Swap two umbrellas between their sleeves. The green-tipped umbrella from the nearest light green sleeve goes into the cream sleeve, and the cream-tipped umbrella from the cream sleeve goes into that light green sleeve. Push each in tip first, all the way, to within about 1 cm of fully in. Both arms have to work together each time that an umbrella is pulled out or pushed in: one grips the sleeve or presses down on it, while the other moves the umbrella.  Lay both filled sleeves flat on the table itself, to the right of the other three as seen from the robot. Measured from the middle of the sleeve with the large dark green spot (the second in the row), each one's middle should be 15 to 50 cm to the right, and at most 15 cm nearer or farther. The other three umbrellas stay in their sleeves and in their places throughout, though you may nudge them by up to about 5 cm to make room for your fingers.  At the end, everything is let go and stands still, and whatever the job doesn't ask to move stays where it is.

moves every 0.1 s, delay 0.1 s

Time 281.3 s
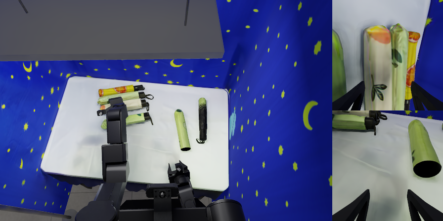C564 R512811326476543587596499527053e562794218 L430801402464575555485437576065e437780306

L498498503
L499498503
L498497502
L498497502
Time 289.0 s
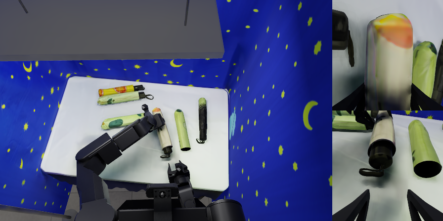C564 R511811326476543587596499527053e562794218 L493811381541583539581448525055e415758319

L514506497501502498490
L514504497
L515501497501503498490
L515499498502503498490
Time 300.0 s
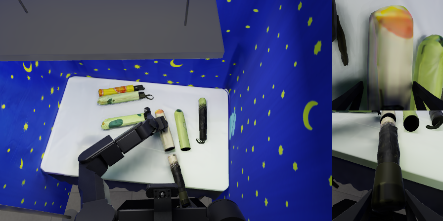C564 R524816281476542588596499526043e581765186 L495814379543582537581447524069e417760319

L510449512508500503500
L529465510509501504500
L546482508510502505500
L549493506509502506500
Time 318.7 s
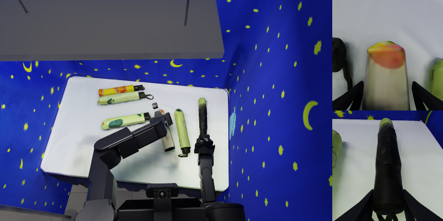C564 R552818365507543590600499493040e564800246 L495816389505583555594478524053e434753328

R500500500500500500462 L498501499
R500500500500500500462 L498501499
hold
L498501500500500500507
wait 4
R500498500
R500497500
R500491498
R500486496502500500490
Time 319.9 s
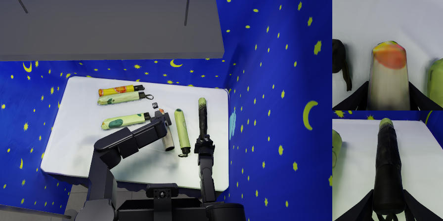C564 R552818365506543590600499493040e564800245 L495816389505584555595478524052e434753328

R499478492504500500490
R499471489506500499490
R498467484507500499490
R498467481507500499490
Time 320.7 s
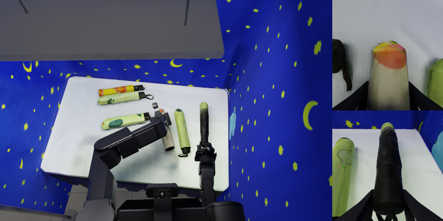C564 R551809350506538592600501493040e564798231 L495816389505584555595478524052e434753328

R496485466504500498490
R495483464505499499490
R495486477503499499490
R496488476
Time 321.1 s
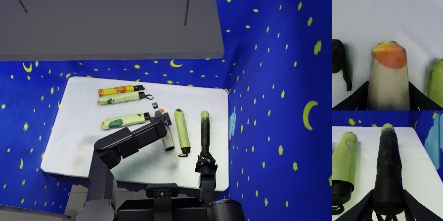C564 R551809335507539592600500493040e564793215 L495816389505584555595478524052e434753328

R495485473505500499490
R494483464505500499490
R495492472
R495490476
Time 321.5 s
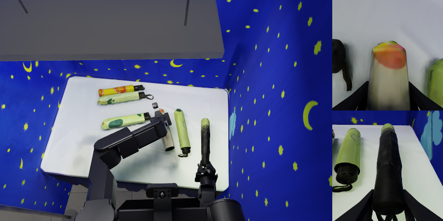C564 R550809323507538592600500493040e563787204 L495816389505584555595478524052e434753328

R496483475505499499490
R494485464504499499490
R495492472
R495491476
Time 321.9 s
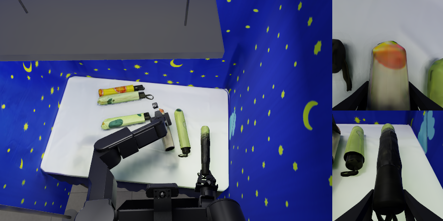C564 R549807313507536593600500493040e563780194 L495816389505584555595478524052e434753328

R496484475505500499490
R495486464503500499490
R496493473
R495491477e505478482
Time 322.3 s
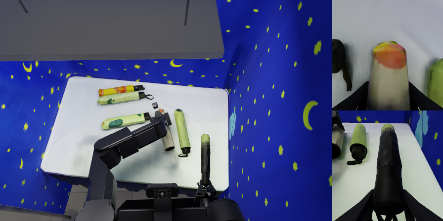C564 R549807301507535593600500493040e563771184 L495816389505584555595478524052e434753328

R495485476505499499490e505475481
R492490464502497500490
R496495473
R488494480501495499490
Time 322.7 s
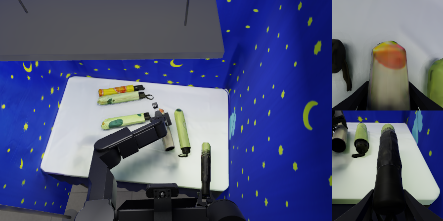C564 R548806288508535593600500492040e563760176 L495816389505584555595478524052e434753328

R480490481504492499490
R482495479501493499490
R477500484499490499490
R466498494501486499490
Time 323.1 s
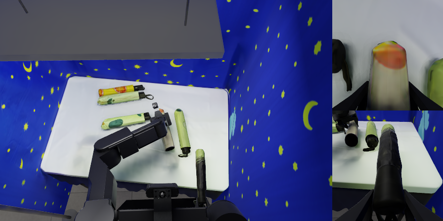C564 R541806281500534594600499501040e564754172 L495816389505584555595478524052e434753328

R466494498502486500490
R470499498501487500490
R472501500501487500490
R474501502501489500490
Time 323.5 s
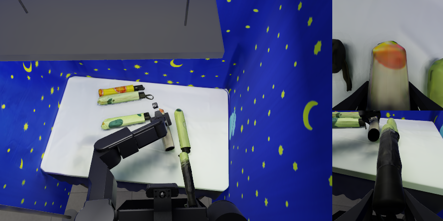C564 R528807279482535592598501519040e566754173 L495816389505584555595478524052e434753328

R484503505502494499490
R491506506501497499490
R493508506501497499490
R493505505502497500490
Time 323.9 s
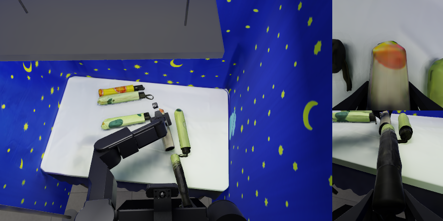C564 R525811279478537590597500523040e567757175 L495816389505584555595478524052e434753328

R494502505
R496498504
R496498505501499500490
R496499505
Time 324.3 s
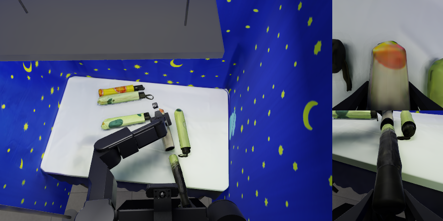C564 R524814280477538590597500525040e567760177 L495816389505584555595478524052e434753328

R496500506
R496500506
R496498506
R497495505
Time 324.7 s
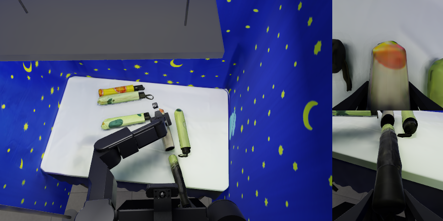C564 R524816281477538590597499525040e567761178 L495816389505584555595478524052e434753328

R497493504
R497493504
R497493504
R497493504
R498494503
R499494503
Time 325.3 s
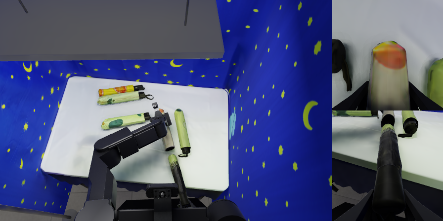C564 R523816281477538590597500525040e567762178 L495816389505584555595478524052e434753328

R499495503
R499496502
R500498501
hold
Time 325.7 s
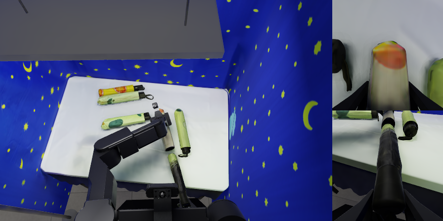C564 R523815282477536590597500525040e567762178 L495816389505584555595478524052e434753328

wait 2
R500501502
R500502505
R499504511
R499506514
R498506516
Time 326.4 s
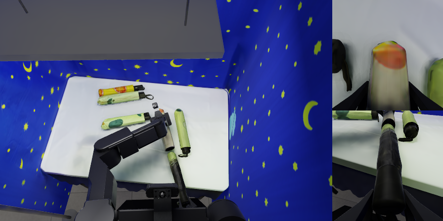C564 R523815285476536590597500526040e566764180 L495816389505584555595478524052e434753328

R497507516
R496506517
R496504518
R494504523
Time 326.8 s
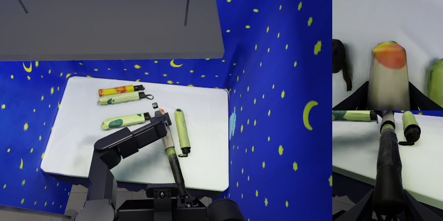C564 R521816293476536590597500526040e564772185 L495816389505584555595478524052e434753328

R493504528
R492503534
R491503536
R493503527
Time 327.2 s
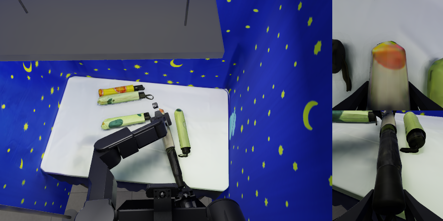C564 R518816303476536590597500525040e561779192 L496816389506583555595478524052e434753328

R493503527
R492505529e499521530
R493504526e502518528
R492503528
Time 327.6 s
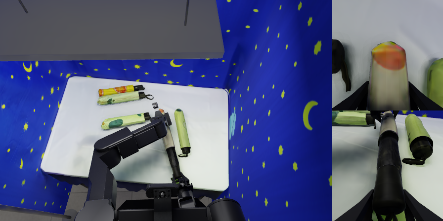C564 R514816317477535591597499525040e558788203 L496816389506583555595478524052e434753328

R492505529
R493506525
R492504527
R492506529e500514533
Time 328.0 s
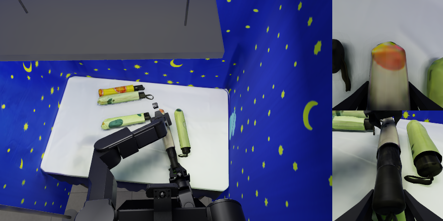C564 R512816326477535591597498525040e557793213 L496816389506583555595478524051e434753328

R493506526e504512531
R493504524
R495507519
R496509515
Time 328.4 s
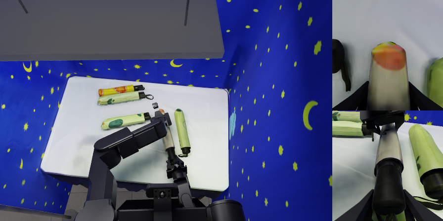C564 R509816337477535591597498525040e555798224 L496816389506583555595478524051e434753328

R496506514
R496506512e505504518
R497505511e507504517
R497504509
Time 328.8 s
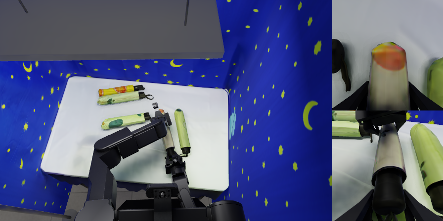C564 R508817341477535591597500524040e555799229 L496816389506583555595478524051e434753328

R499505507
R498506507
R499506507
R499506505e508501511
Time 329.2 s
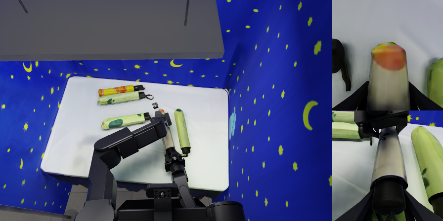C564 R507816344477535591597499525040e556800233 L496816389506583555595478524051e434753328

R499506507e509502513
R498506509
R500506508
R501506505 L501501498
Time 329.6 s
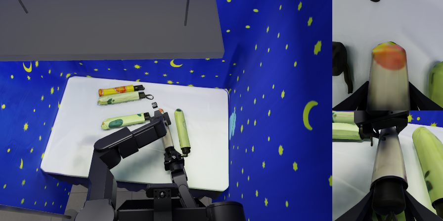C564 R506816345477535591597499525040e557800236 L495816390505583555594478525051e434753328

R502506505 L502501498
R502506504 L501501498
R502506504 L501501498
R502506504 L501501498
R502506504 L501501497
R502506504 L501501498
R502506504 L502501497
R501506503498500500514 L502501497499500500515
R501506502498500500508 L501501497499500500515
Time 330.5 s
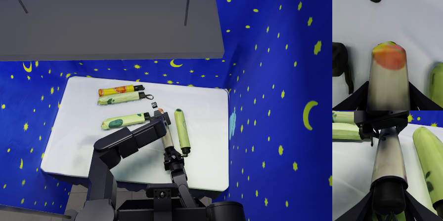C564 R506816345477535591597499525040e557800236 L494816390505584555594478525054e434753328

R501506500498500500507 L501491500502500501509
R501509494 L501477505504500501500
R502508489 L503464505506500500500
R504505485e511497491 L503454508508500500500
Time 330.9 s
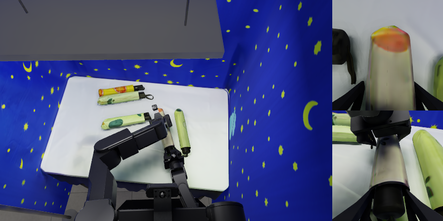C564 R506815347476534591597499525045e558800237 L495817386503585553595481526065e434754328

R504502485e512497491 L503456511509500500500
R506495477 L499461512508499500500
R508487470497500499500 L497469508506499500500
R505484469495500499500 L497476509505499499500
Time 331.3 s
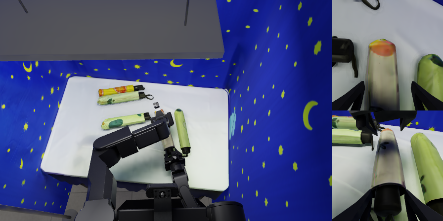C564 R507811343476534591597500525045e560800235 L496806385502582557595481525065e434751329

R504487476495500499500 L497482511504499499500
R503488484497500499500 L495487510503499500500
R503494485497500498500 L495488510503499500500
R502499485496500498500 L494488510504499500500
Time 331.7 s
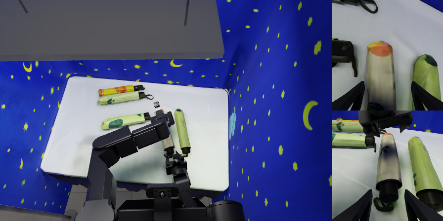C564 R508802336477536590597500525045e561798230 L497804386502581559595480524065e433750330

R501504488496499499500 L494489510503499500500
R501504490496499499500 L496491507
R502505489495500498500 L499493505
R502503489496500498500 L500497502
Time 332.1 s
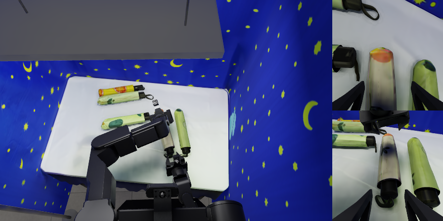C564 R508800334477539589597500525045e561798228 L495801388502580560595479524065e432749330

R501503488496500499500
R501503489496500499500
R500506490496500499500
R500508492497499499500
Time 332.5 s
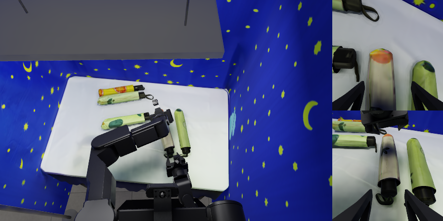C564 R509797333477540589597500525045e561798228 L495801388502580561595479524065e432749330

R500510492497499499500 Le500495502
R501511492497500499500 Le500495502
R500511492496500499500
R500512492496500499500 L499502499
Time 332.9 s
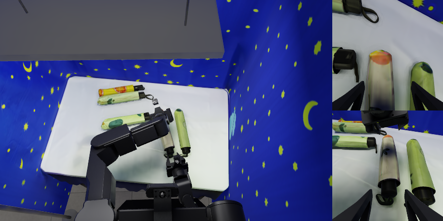C564 R509797333477540589597500525045e561798228 L495799389502579561594479525065e432748330

R500508496 L500504498
R500506498 L500504498
R501503499 L500503498
R500503499 L500503499
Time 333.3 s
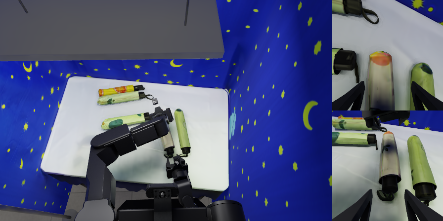C564 R509799331477541588597500525045e561798226 L495799389502579561594479525065e432748331

R500503499 L500502499
R500503499
R500502499
hold
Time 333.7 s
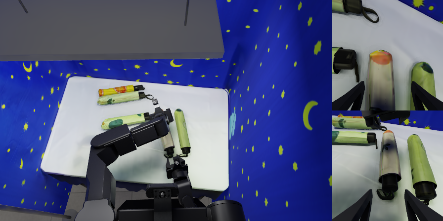C564 R509799331477542588597500525045e561797226 L495800388502579561595479525065e432748331

hold
hold
hold
hold
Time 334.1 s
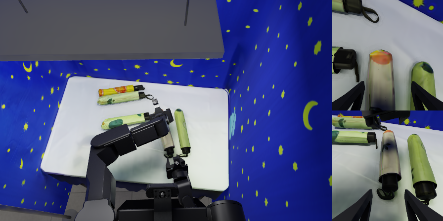C564 R509799331477542588597500525045e561797226 L495800388502579561595479525065e432748331

hold
hold
hold
hold
